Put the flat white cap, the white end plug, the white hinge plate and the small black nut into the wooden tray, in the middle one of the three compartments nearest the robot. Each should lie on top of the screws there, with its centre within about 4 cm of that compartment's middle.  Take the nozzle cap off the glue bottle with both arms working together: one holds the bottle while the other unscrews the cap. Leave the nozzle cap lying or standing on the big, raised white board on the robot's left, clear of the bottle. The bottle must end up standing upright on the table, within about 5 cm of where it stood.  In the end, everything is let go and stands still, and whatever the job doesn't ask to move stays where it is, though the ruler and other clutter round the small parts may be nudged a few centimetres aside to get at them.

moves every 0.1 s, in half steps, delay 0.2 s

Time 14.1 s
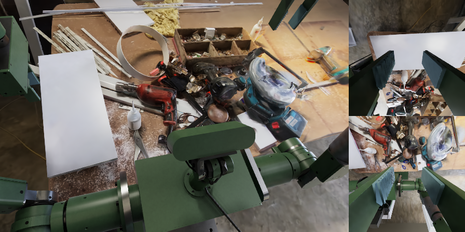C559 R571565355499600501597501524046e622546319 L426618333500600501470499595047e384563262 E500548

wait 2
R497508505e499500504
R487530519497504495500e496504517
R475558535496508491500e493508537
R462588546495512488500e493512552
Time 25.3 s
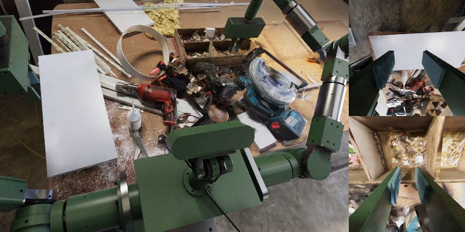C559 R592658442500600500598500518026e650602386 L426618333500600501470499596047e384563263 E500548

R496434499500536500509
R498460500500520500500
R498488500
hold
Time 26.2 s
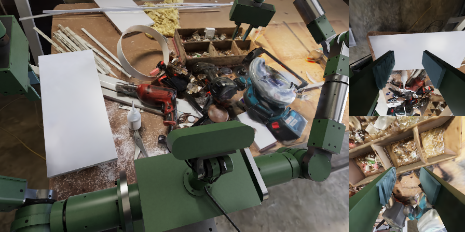C559 R592643442499600501600501493041e645594384 L426618333500600501471499596047e384563263 E500548

R394502437508474502500e475480494
R376506412510468502500e469476492
R368514385510464502500e465472491
R373524357505460503500e460470488
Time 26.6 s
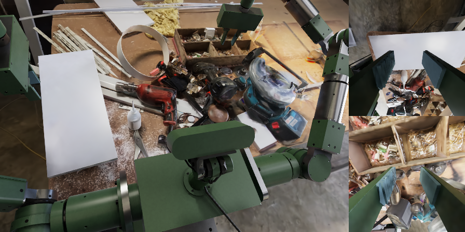C559 R575645432498600505600501508041e642592383 L426618334500600501471499596047e384563263 E500548

R387534334502460500500e458468486
R412544322499462498500e456470485
R440552318497464497500e459470484
R467554325495468497500e463472483
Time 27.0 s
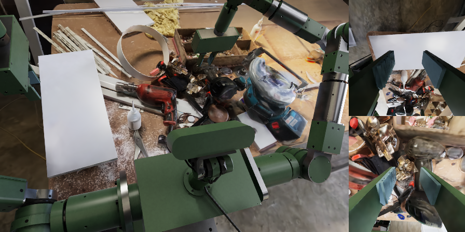C559 R549651401495600507593502536041e634586381 L426618334500600501471499596047e384563263 E500548

R491552343493472494500e467476484
R507546372494478492500e470480486
R515536405496484493500e478486488
R512522445497490495500e487492493
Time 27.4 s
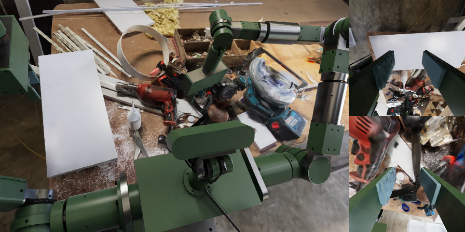C559 R543662366498600502583501556041e627580377 L426618333500600501471499596047e384563263 E500548

R505506481e497496497
hold
hold
hold
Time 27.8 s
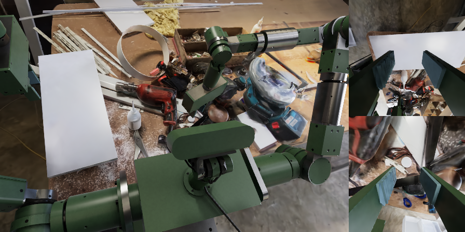C559 R545665356500600500580500561041e624579376 L426618333500600501471499596047e384563263 E500548

hold
R498508500
R496516499
R498522500
R500524500
R500524500
R500520500
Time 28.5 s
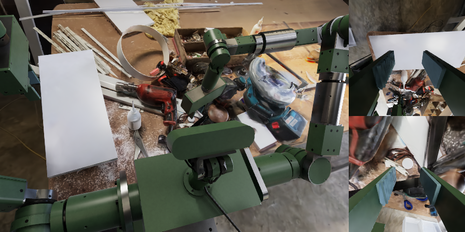C559 R544668356500600500580500561041e623579377 L426618333500600501471499596047e384563263 E500548

R500518500
R500518500
R500516500
R502514500
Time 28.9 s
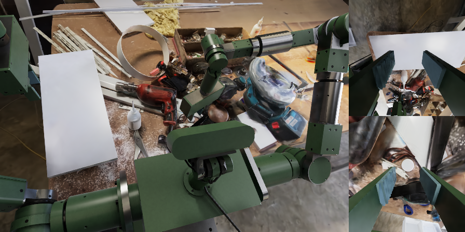C559 R544672356500600500580500561041e622581378 L426618333500600501471499596047e384563263 E500548

R502512500
R500512500
R500510500
R500510500
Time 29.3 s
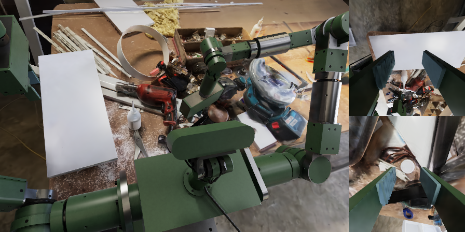C559 R544675356500600500580500561041e621582379 L426618333500600501471499596047e384563263 E500548

R500510500
R500508500
R500506500
R500504500
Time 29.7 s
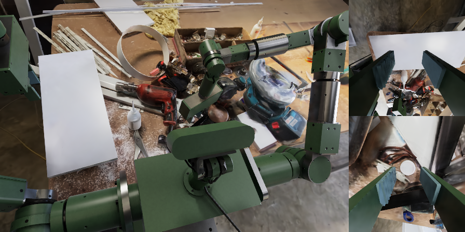C559 R544677356500600500580500561041e621582379 L426618333500600501471499596047e384563263 E500548

R500506500
R500508500
R500508500
R500506500
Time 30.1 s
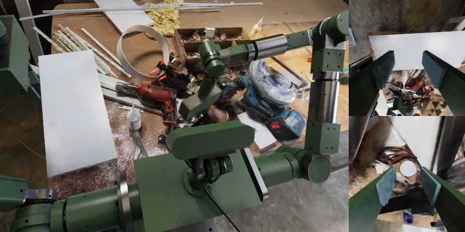C559 R544678356500600500580500561041e620583380 L426618333500600501471499596047e384563263 E500548

R500506500
R500506500
R500508500
R500506500
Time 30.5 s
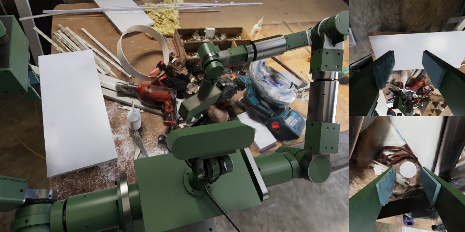C559 R544679356500600500580500561041e620583380 L426618333500600501471499596047e384563263 E500548

hold
hold
hold
hold
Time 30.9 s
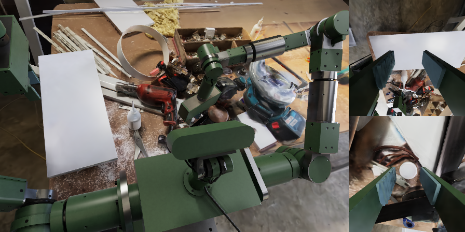C559 R544680356500600500580500561041e619584380 L426618333500600501471499596047e384563263 E500548

R500502500
R500504500
R502504500
R500504500
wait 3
